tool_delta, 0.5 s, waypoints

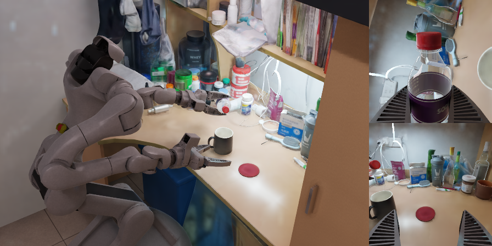R 136 1061 1324, 77 37 53, 57 -2 -82, 119. L 194 1053 1690, 91 32 26, -24 93 -30, 77. Camera 1256, 0 56 83, 100 0 0

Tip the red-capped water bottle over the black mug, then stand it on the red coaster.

L494493503501499504495
